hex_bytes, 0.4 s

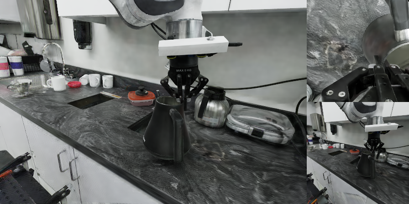R 98 163 408, 12 99 -4, -99 12 10, 5. Camera 348, 2 36 93, 100 -7 0

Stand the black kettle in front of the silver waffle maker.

8B653786C801803838FFB
